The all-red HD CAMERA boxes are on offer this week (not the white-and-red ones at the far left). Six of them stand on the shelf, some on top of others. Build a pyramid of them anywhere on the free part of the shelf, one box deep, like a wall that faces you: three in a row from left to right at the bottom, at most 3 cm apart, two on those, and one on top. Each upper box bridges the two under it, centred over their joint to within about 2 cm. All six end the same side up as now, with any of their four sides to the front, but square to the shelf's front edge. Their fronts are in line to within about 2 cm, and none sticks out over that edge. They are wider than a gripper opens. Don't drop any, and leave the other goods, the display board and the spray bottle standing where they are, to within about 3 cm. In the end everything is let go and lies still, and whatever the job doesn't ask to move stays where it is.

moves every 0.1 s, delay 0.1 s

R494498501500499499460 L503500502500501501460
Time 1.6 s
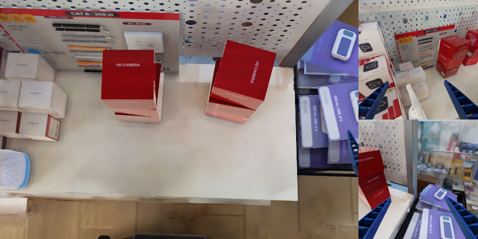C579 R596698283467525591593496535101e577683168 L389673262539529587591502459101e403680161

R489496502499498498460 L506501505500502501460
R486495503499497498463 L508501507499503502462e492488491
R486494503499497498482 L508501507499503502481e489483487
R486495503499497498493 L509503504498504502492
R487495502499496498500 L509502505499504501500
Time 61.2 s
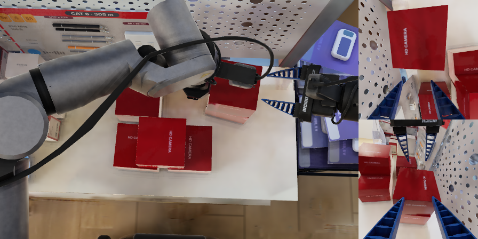C579 R541704304413543524518482597051e598660223 L507703310521597515483518403051e440620266

R502501502 L504500502
R501500502 L503499501
L502499500
L502499500
L502499500
L502499499
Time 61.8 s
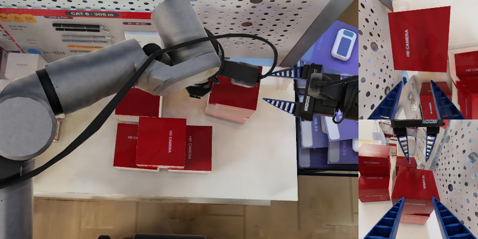C579 R541705305412542523518483597051e598661223 L508703311521597514482518403051e442621266

hold
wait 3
R500506500 L500506499
R500512500 L500512499
R499516500 L499517500499500501500
R498516500 L499517500
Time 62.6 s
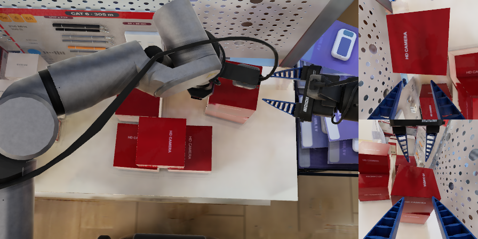C579 R541707305412541524518482597051e597662224 L509705310521597514482518403051e443622266

R498515500 L499517500
R499515499 L498516501
R499514500 L498516501
R499512500 L498513501
R495506500 L502508499
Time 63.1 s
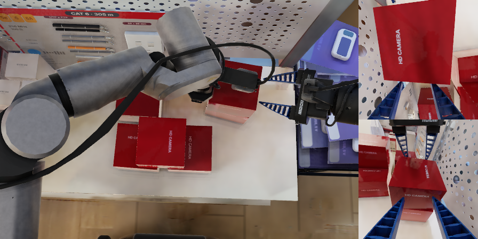C579 R541714305412541524518482597051e594665225 L509712310521597514482517403051e445626266

R492502500e502496501 L506503499
R491500500e503495501 L508501499
R496501500 L504500500
R495499500 L504499500
R494498500 L507499499
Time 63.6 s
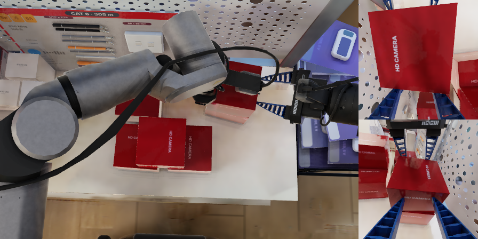C579 R539715306412542524518482597051e594664226 L511714310520597513482517403051e447627266

R493498499 L510498497
R492497498 L511498496
R493495498 L510496497
R493493498 L510494497
R493489499 L511489497
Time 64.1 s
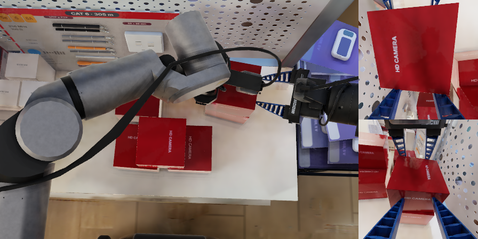C579 R538715306413543524519482597051e595664225 L510713310518597514482517403051e448627265

R494486499 L511486497
R494486498 L511486496500500497500
R494488497 L511488494500500497500
R494492497 L511492495500500497500
R494494498 L511495497500501497500
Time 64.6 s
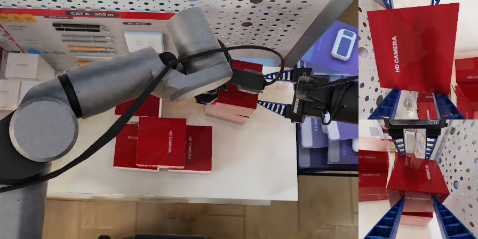C579 R538711305413543524518482597051e597662224 L510710309517598514483517403051e448624265

R494496498 L511496497500501497500
R494496499 L511496497500501497500
R494496499 L511497497500501497500e499504500
R494496499 L511497497500501497500e499504500
R493496499 L510498497499500497500
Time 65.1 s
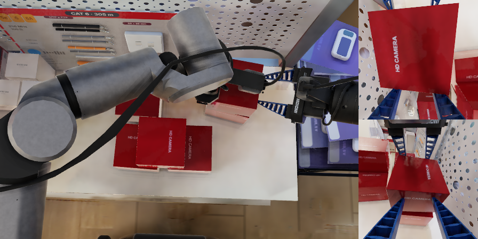C579 R538711305413543524518482597051e597662224 L511709309517597515483517403051e447624265

R493496499 L510498497500500497500
R493496499 L510498497500501497500
R493496499 L510498497500501497500
R493496499 L510498498500501497500
R493496499 L510498498500501497500
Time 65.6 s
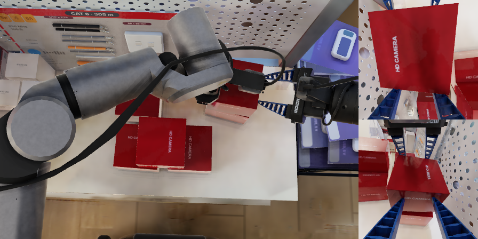C579 R538711305413543524518483597051e597662224 L511709309517597514483517403051e447625265

R495495493500498501500 L511497492500500496500
R496494488 L512496486500499496500
R497494486500497501500 L513495483500500496500
R496494489 L512495488500501497500
R496495489500498501500 L512496488500500497500
R496497487500498500500 L512498486500499496500
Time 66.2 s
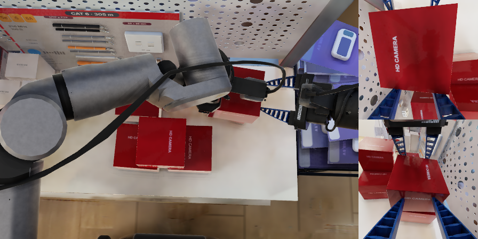C579 R539710300413544522516482597051e599660221 L511708304518597514486517402051e445623266

R497497486 L513498484501500496500
R497497485500497501500 L513498484501500496500
R497498485500497501500 L513497484500500496500
R497498485 L513498484500500496500
R498498485500498501500 L513497485500500496500
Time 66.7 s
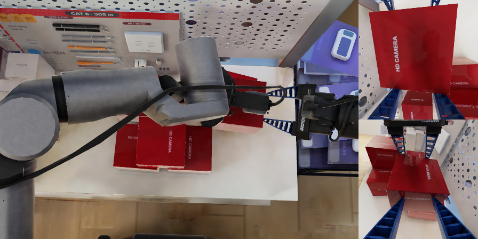C579 R541710294413546520513482598051e602659216 L513709296519597514489517402051e443621266

R497497485499498501500 L513497485500500496500
R497497486499497500500 L513497485501500496500e497501501
R497498486 L512497485501500496500e497502501
R497498484500497501500 L513497484500500495500
R498498484 L513497484500500496500
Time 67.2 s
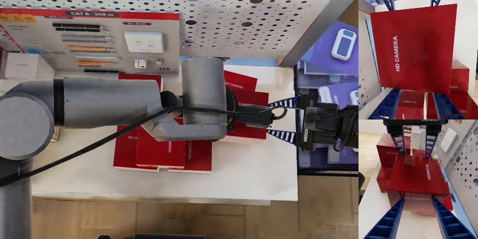C579 R542711288414547517510483598051e605657212 L514710289520597515491517402051e442621266

R498498485500498501500 L513497484500500496500
R498498485500498500500 L513497484500500496500
R498498485500498500500 L513498484500500495500
R498498485500497501500 L513497485500500495500
R497500485 L512499486500500496500
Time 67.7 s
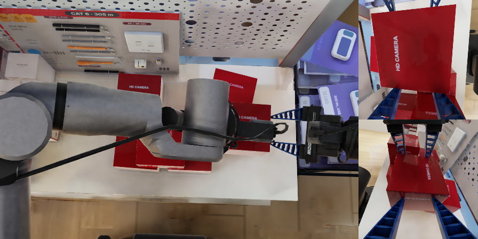C579 R544711281414549515507482598051e607654207 L516710281522596515494517402051e441620266

R497502485499498501500 L512500486501500496500
R497503485499498500500 L512502486501500496500
R497506489 L511505490500501497500
R496510493 L511509494500501497500
R495513494 L510512495500500497500e502514502
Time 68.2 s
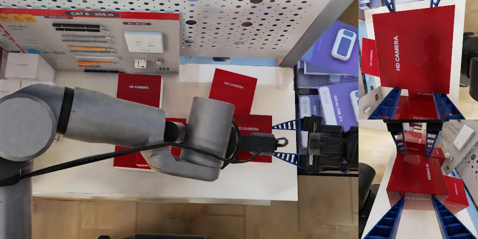C579 R545714276415550513505482598051e607654204 L517713276523596516496517402051e442620266

R494513494 L509512495500500497500e501516502
R494512494 L509511494500501497500
R495512494499498502500 L510511495500501497500
R495513494 L510512494500501497500
R494512495 L509512495500500497500
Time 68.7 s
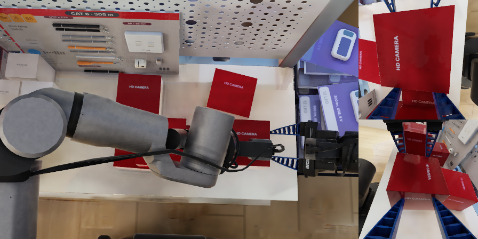C579 R545722274414550512504483598051e606658204 L517720274523596517497518402051e443626266

R494506496 L509506497500500497500
R494505496 L509505498499501497500
R494507497 L509507498500501497500
R493508497 L508508497500501497500
R493507497 L508507497500501497500
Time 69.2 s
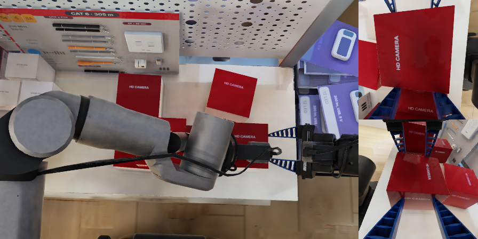C579 R545727273414550512504483598051e604661205 L517725273523596517497518402051e444629266

R494506497 L509506498500501497500
R494505497 L509506498500501497500
R494504497 L509505498499500497500
R493504497 L508504498
R493503497 L508503498
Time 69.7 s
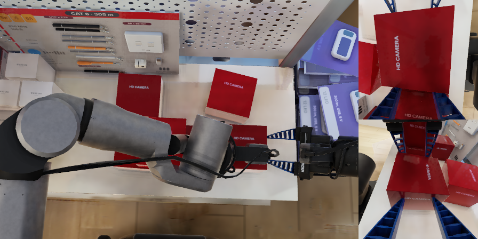C579 R545730273414550512504483598051e603663205 L517729273523596517498518402051e445632266

R493503497 L508503498500501497500
R494503498 L509502498500501497500e499509500
R494502498 L509502498e499509500
R494502498500498501500 L509501498
R493501498 L508501498
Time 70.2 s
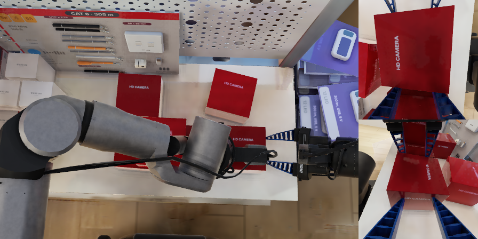C579 R545733273414550512504483598051e602664206 L518732272524596516498517402051e445635266

R493501498 L508501498
R493502497 L508502498
R494502497 L509502498
R494502498 L509501499
R493501498 L508501499
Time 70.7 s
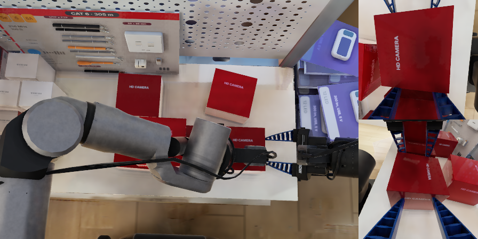C579 R545735272415551512503483598051e601665206 L518733272524596516498517402051e445636266

R493502498 L508502499
R493502498 L508502499
R493500498 L508500499
R494499498 L509499498
R494499498 L509498498
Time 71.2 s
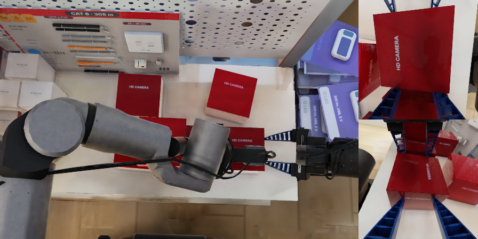C579 R545736273414551512503482598051e601666207 L517735272524596516498517402051e445637266

R494499497 L509498498
R493499497 L508498498
R493499497 L508498498
R494499498 L508498498
R494499498 L508498498
R499500498 L503500500
R504501498 L497501501
R503501499 L496501501
R504499500 L495500501
R506497499 L495499500
R506491500 L495493501
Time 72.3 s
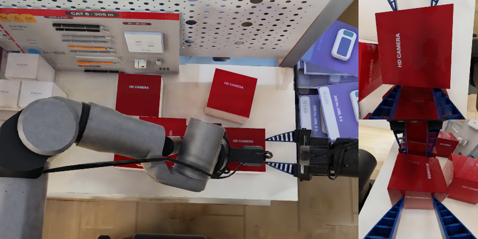C579 R547736272414549511502483598051e601666208 L517734272526595516497517402051e442636266

R504486500 L495487501
R503473500 L495472503
R504464501 L494462504
R500464514500504498500 L495462521503503499500e483484501
R496470525500506497500e509479504 L495469535505506499500e483491500
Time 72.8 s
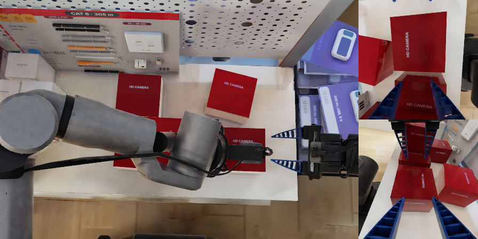C579 R548723274414549512504483599051e605660206 L514722274526595516496518402051e438629267

R495482521501504498500 L495483531504503499500
R497492515501503498500 L496493520502501500500
R497498511 L498497515502502500500
R498498511500502499500 L498497517
R497498512500503499500 L498497516502502500500
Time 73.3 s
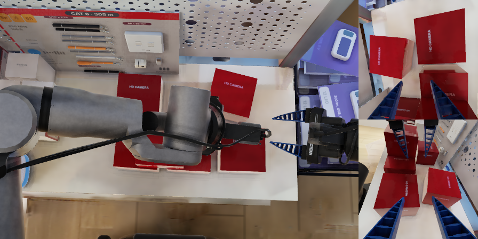C579 R547717283416552518510483598051e606655208 L513716285528594519489523403051e434627267

R497499508 L498498512
R497499508500501499500 L498499512501501499500
R497500510499502499500 L498500515502502499500
R497500512500503499500 L497501516
R497501512500503499500 L497502515501501500500e496509500
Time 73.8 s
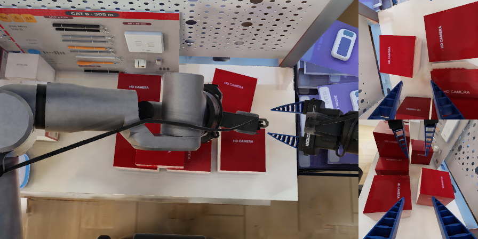C579 R546716288418553521514483598051e606655210 L512715292529593521486526405051e433627267

R496501511500503499500 L497502515502502499500e495509500
R496500512 L497502515502502499500
R496500511500502500500 L497501516502502500500
R497500512500503499500 L496501516501501500500
R498501507 L498502509
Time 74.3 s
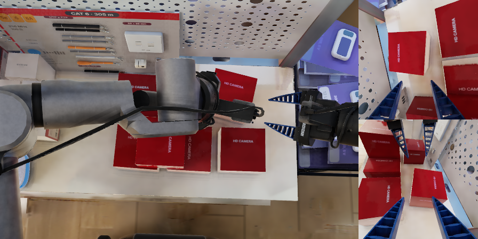C579 R545716294420554525518483597051e605656213 L511715300530593523482529406051e432629267

R497502507 L499503509501501499500
R497504508499502500500 L499504510
R497503509 L497505512501501500500
R498503509500502499500 L498505511501502500500
R498503508 L498505509
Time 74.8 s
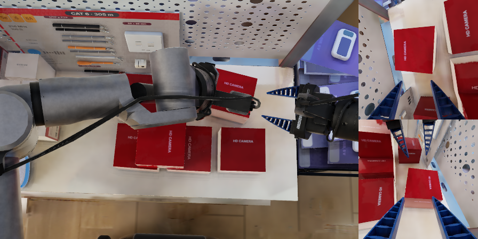C579 R544717298421555527521483596051e603657215 L510716305531592524479531407051e432631267

R498503506 L498504507
R498504505500501500500 L499505506501501499500
R498505504500502499500 L500506505e498509500
R499506504 L498507505
R498505503 L498506505
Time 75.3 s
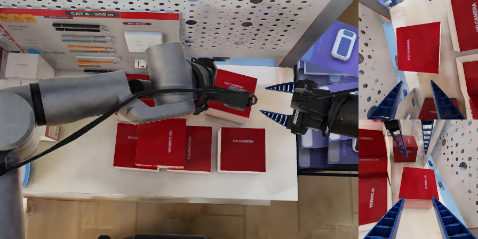C579 R543719301422556529523482596051e602658217 L510718308533591525478533408051e432633267

R499504503 L498505505
R499504502 L499505504500501500500
R499504502499501500500 L500505503
R498504502 L500504502
R499503502 L499504502
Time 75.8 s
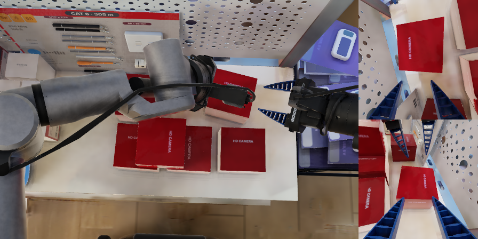C579 R543720302423556529524483596051e601659218 L510720310533591525477533409051e432635266

R499503502 L499504503501500500500
R499504502 L499505503
R499504502500501499500 L498505503
R499504502 L498506503500501500500
R499503502 L498505503
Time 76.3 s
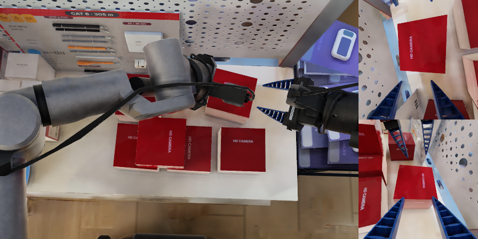C579 R542722304423556530525483595051e600660219 L510721312533591525476534409051e433636266

R500503502 L498505502
R499503502 L499505503
R499503501 L499505502
R499502500 L499503501
L499502500
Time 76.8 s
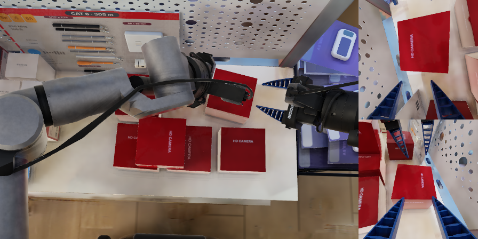C579 R542723305423557531525483595051e600660220 L509722313533591525476534409051e433637266

L499502500
L499502500
L499502500
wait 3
R500506500 L500507499
R499512500 L500512499
R499515500 L500515498
R499515500 L500515499
R499514500 L500515499501499500500
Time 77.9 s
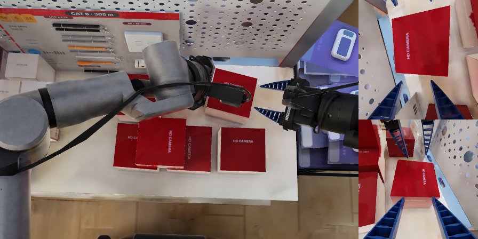C579 R542728305423557530525483595051e598663221 L510727313533591525476534409051e434640266

R499514500 L500515500
R500514500 L500515499
R500514500 L500514500
R500513500 L499513500
R500508500 L499508500
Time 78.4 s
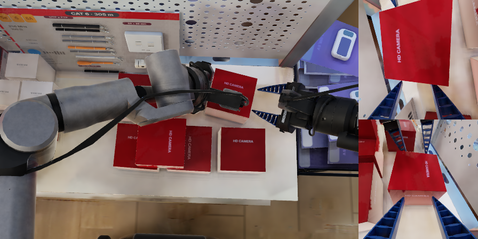C579 R542735304423557530525483595051e595666222 L510734312533591526477535409051e435644265

R496502501 L503503499
R493499502 L508500498
R491498502 L509499497
R494499502 L505498500
R495498501 L505497500
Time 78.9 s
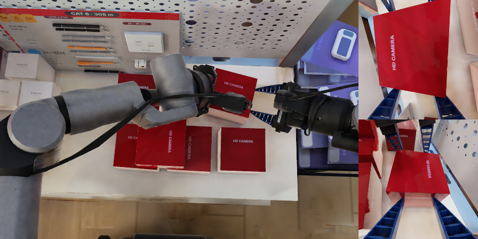C579 R540736305424557530525483595051e594667223 L512736311533591526477534409051e437645265

R494497501 L507496498
R493496500 L510496497e503504499
R493496500 L512495496e504504499
R493496500 L513495495
R494494500 L512493496499501497500
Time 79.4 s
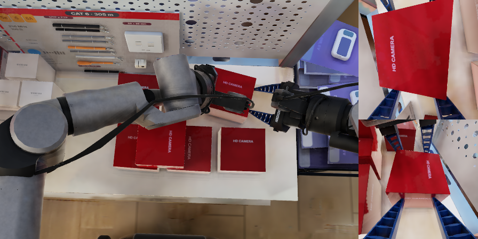C579 R539736305424558531526483595051e594667222 L512736311531591527477534409051e438646265

R494492500 L512491496499501497500
R494488500 L512487496500501497500
R494485500 L512483496500501497500
R494485500 L513483497500502497500
R494487500 L512485497500502497500
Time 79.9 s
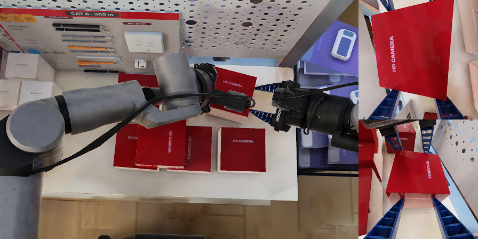C579 R539733305424558531525483595051e595666222 L511734311530592526477534409051e438645265

R494491500 L512488496500502497500
R494494500 L512491496500501497500
R495496500 L512493496500501497500
R494496500 L512493496500502497500
R494496501 L512493497500502497500
